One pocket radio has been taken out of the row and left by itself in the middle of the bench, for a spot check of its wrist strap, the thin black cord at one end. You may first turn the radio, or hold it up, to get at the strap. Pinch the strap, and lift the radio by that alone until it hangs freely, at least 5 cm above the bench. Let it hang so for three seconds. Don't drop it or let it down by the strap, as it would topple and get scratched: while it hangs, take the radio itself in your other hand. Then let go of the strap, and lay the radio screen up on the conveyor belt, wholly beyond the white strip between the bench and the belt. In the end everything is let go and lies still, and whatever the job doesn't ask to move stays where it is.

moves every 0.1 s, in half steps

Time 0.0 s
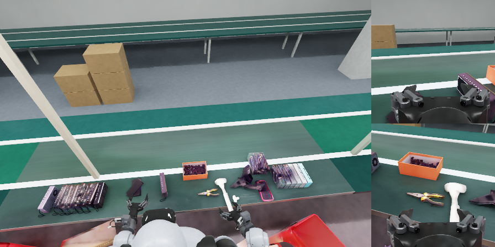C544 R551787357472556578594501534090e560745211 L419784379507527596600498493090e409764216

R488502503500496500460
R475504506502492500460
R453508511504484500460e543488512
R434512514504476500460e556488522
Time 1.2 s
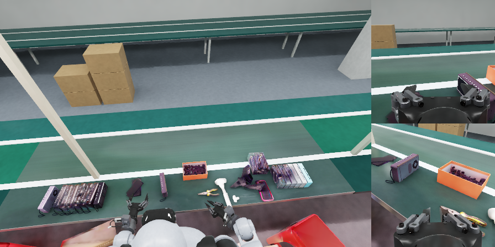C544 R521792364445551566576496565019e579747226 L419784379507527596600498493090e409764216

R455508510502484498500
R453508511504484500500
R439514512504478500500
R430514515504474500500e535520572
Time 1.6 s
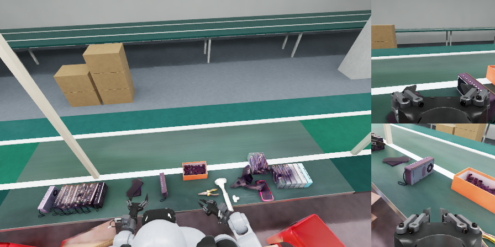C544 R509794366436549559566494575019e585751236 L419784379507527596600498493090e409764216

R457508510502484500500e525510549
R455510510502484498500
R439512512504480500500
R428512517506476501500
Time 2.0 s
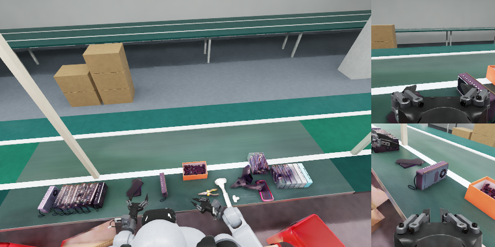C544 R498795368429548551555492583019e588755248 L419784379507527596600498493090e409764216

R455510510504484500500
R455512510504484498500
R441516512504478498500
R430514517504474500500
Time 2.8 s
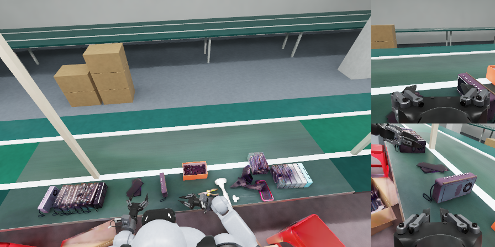C544 R477801373418546533531487594019e586765271 L419784379507527596600498493090e409764216

R463514508502486500500
R471514507502488500500
R473516507502488500500
R473514507502490500500
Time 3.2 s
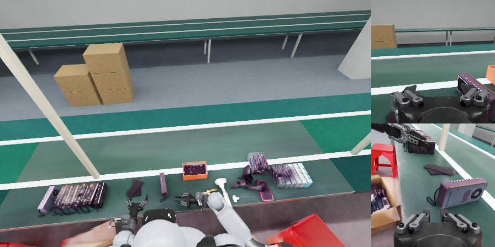C544 R471804374415545526522485596019e583768279 L419784379507527596600498493090e409764216

R479512506502492500500
R481510504502494500500
R485510505500496500500
R492506501
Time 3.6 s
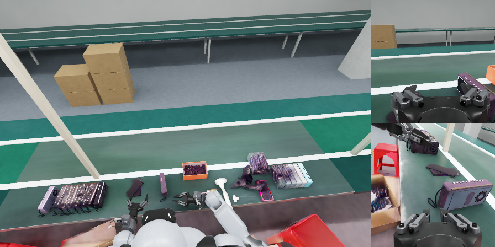C544 R468806375414545524519485597019e581769282 L419784379507527596600498493090e409764216

R494504501500496500500
R490504501
R488506503502496500500
R488508501
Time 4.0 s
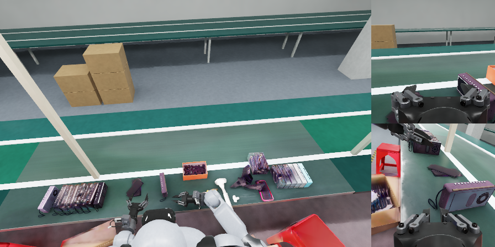C544 R466806375413545522516484597019e580770284 L419784379507527596600498493090e409764216

R492506501500496500500
R494502501
hold
hold
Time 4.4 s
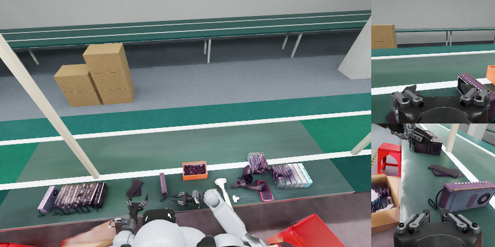C544 R465807375413545521515484598019e579771285 L419784379507527596600498493090e409764216

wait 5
R496504502502500498500
R489508505
R477514510502500496500
R471520513504500496500
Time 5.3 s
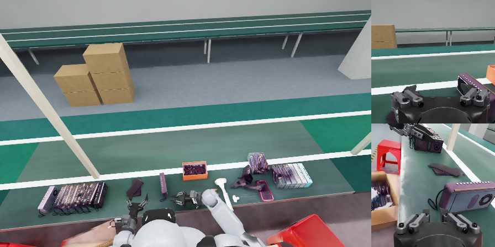C544 R462809377414546521514482597019e577772287 L419784379507527596600498493090e409764216

R479512508
R483512506
R481512510
R479512506500500498500
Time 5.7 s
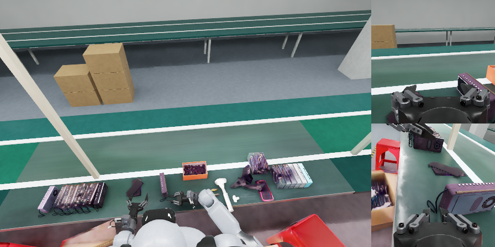C544 R458812378414547521514481597019e573774289 L419784379507527596600498493090e409764216

R483510504
R485508507
R489508505
R491506505
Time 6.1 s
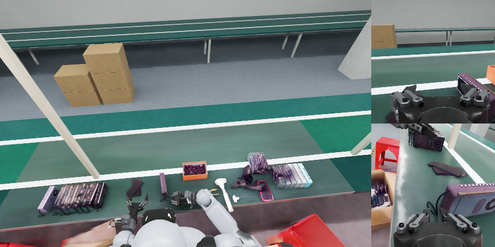C544 R455813378414547521513481597019e571775290 L419784379507527596600498493090e409764216

R492506503
R492506503
R492506503
R494504503
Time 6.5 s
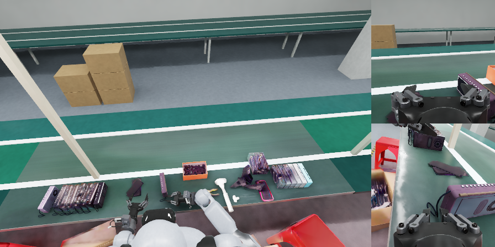C544 R453814379414547521513481597019e570775291 L419784379507527596600498493090e409764216

hold
hold
hold
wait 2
R502500502500500500480
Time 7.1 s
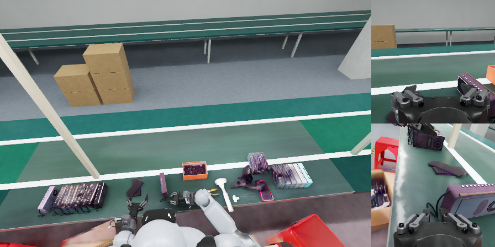C544 R453814379414547521514481597015e570775291 L419784379507527596600498493090e409764216

R502500502500500500480
R500500500500500500490
hold
hold
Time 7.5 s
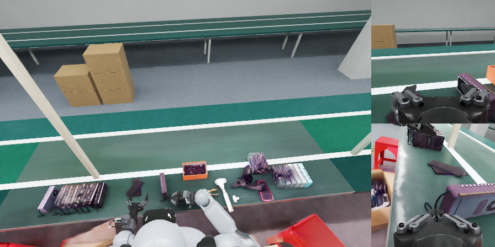C544 R453814379414547521514481597002e570775291 L419784379507527596600498493090e409764216

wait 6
R500498498496502502499
R500498496490502501499 Le460492502
R501496494486502501499 Le449490503
R503494494482502500499 L504502498
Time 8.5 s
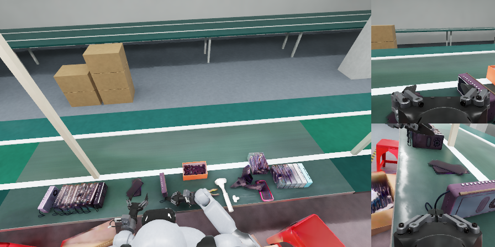C544 R453814378415549519515488598002e569776292 L419784379508527596600498493090e404763216

R503494492478504500499
R501492492474506501499
R501492490470506503499 Le461490504
R501490490466508503499 Le459490506
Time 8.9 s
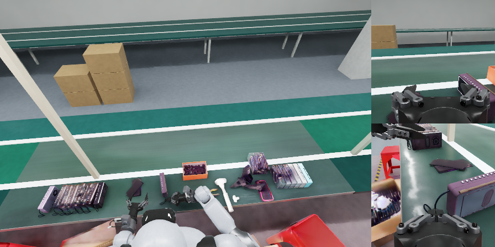C544 R453813375415551512519509598002e567776293 L419784379507527596600498493090e402763216

R503492492464510502499
R501490492466510503499
R503490492466512503499
R501488492464514502499
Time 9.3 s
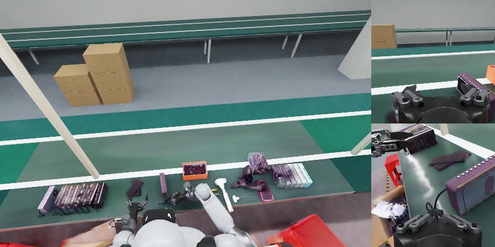C544 R453811373415552506525531592002e565777294 L419784379508527596600498493090e400762217

R501486492466514503499 Le478494504
R513498493466514497499 Le480496504
R509498489464514496499e572416569
R505496488466514497499e549430557 L500498500
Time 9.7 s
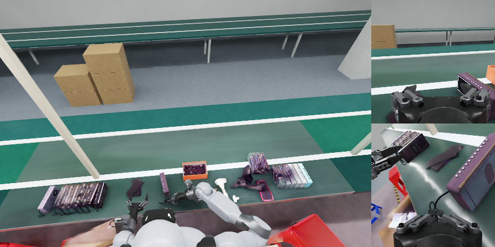C544 R453808372413550503534555577002e582762309 L419784379508527596600498493090e398762217

R503492490468514499499 L500496502500504502500
R501488490468516499499 L498492502500508504500
R503488492468516497499e523454532 L494490503499510506500
R503484492468516497499 L492486503499514508500
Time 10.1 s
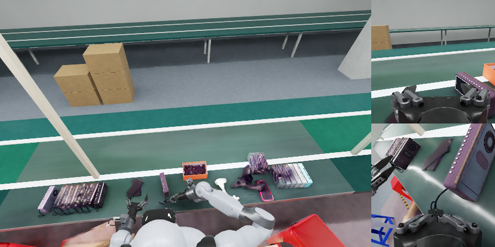C544 R453805371414551501544573553002e588751316 L419783379513528595599501486090e392760218

R503484494468518497499 L492482503499516510500
R500484496468518497499 L489478505501520514500
R500482498470516497499e508474519 L491476505501524514500
R502478502470518497499e510470521 L485474505498526516500
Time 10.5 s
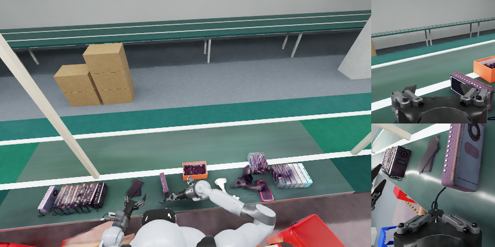C544 R453802370415553500551582528002e589747319 L418779379526530592595509470090e381755221

R503476506470518497499 L485474507498528518500
R503472512472520497499 L485474507500528518500
R502468518474520497499 L483474508500528518500
R503460526478522500499e510462521 L483472508498528518500
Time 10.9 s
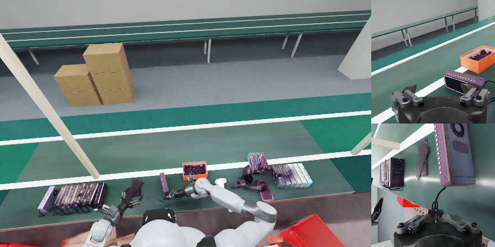C544 R453796373416554502554584502002e590744322 L417775379541536584585519450090e367748228

R503456534480522500499e512460523 L483470510500528518500
R505460535482520496499 L485470511500528516500
R498454540486520499499 L485470511500528516500
R495446548490518499499 L485470511500528518500
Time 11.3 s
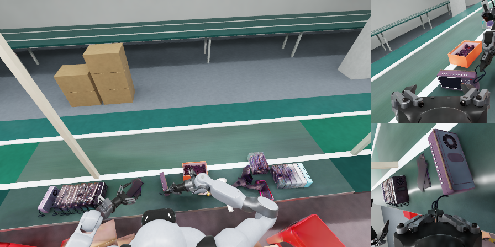C544 R454789381418557508555582482002e591738326 L415770380554542573569527433090e355739237

R495444554492518499499 L485470511500528518500
R488442559494516497499 L485470511500528516500
R488446561496514498499e472516523 L485470511500526516500
R490462541500508500499e475528508 L487480511501514510500
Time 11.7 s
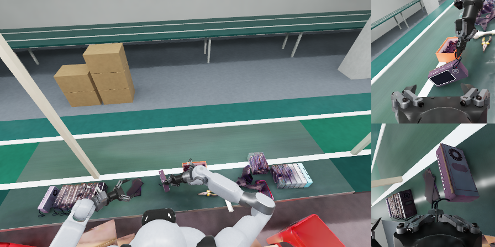C544 R452779391420559514554580473002e587738331 L413765381562549562552533421090e347729247

R490470541500508500499 L489480511501516510500
R487470551498510496499 L493478505499526514500
R480458564498510496499e449522533 L489472511500526516500
R479460566501508494499e441532530 L489476509501524514500
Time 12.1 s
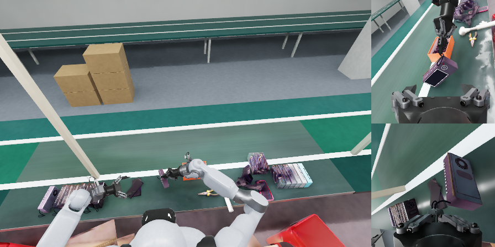C544 R449774401424562518556577469002e579742336 L412761381567555550535536414090e341719256

R478470562500508496499 L491482509499522512500
R480476558500506496499 L493484509499520512500
R483480555500504496499e441522524 L495492508499514510500
R483486549500504496499e436534518 L497496508499510508500
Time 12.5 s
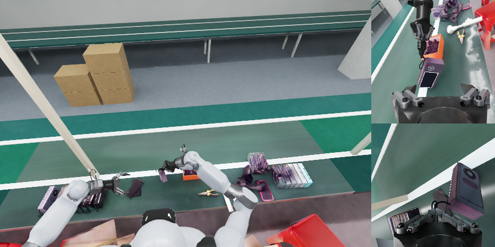C544 R445770412427565520558575468002e568745342 L412758382569560541521538410090e337701265

R482488538 L501502506499508506500
R487492533498502500499 L503506506499506506500
R491492527500502498499e457518508 L508512505
R492490521e454528501 L508510505
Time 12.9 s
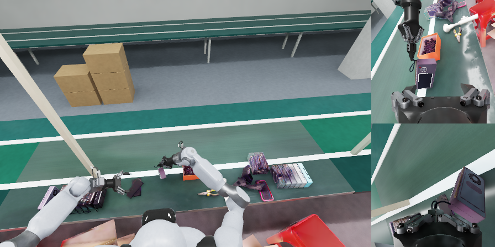C544 R442769418429567521559574467002e561748344 L413759383569562538517538409090e338688271

R489490509 L508508505
R494490503 L508504505
R489480491 L508502505
R486474481e473522493 L508502505
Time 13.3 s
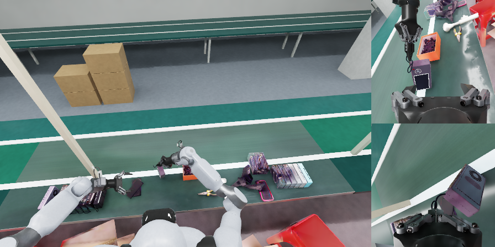C544 R441768417429567521559573466002e556751344 L414761384569562538517538409090e338685273

R481464470e469526493 L506500505
R474460461 L504498502
R474456455 L502496502
R469454449 L502498502
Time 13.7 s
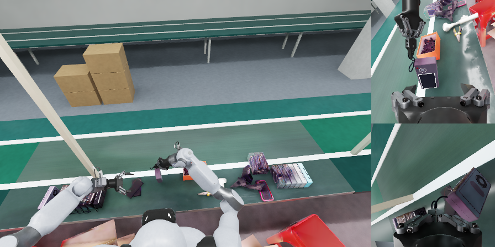C544 R436761410429567521558573465002e553754343 L414761384569562538516538409090e338685274

R469454447 L502498504
R471460451 L502496502
R479470466
R483474472
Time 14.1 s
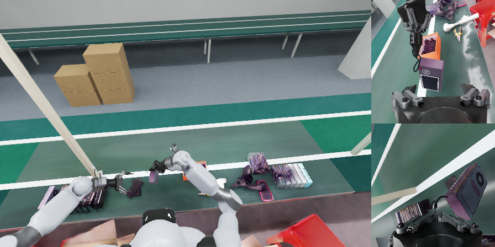C544 R432756401428567521558574465002e551754343 L414760385569562538516538409090e338684274

R484474474
R484474476
R489480485e505484511
R491484489e507484511
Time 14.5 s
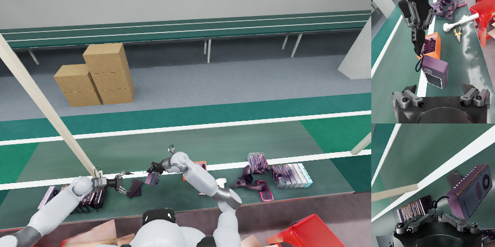C544 R429753397428566521558574466002e550753344 L415760385569562538516538409090e338684274

R495486489
R495486489
R495486489
R495488491
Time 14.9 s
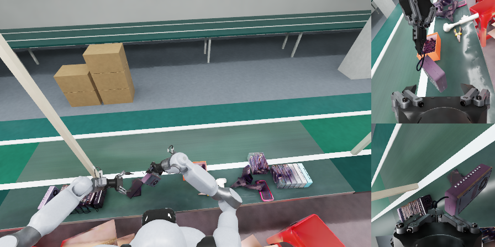C544 R429751396428567521558574466002e551752345 L415760385569562538516538409090e338684274

R493486491
R491486489e501488510
R493488491e503488508
R498492498
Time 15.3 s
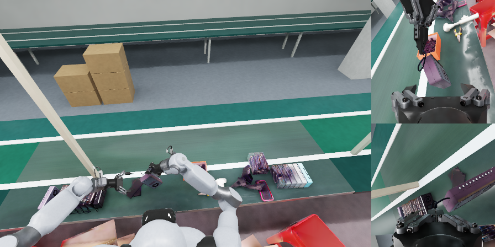C544 R428751394428567521558574466002e551751346 L415760385569562538516538409090e338684274

R500494502
R500492500
R500492500
R500492502
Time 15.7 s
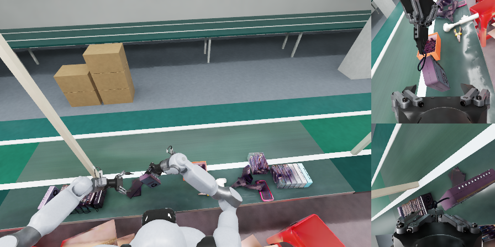C544 R428750394428566521558574466002e551751346 L415760385569562538516538409090e338684274

R500494502
hold
hold
hold
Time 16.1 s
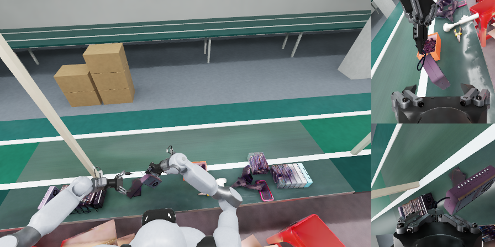C544 R428750394428566521558574466002e551751346 L415760385569562538516538409090e338684274

hold
hold
hold
hold
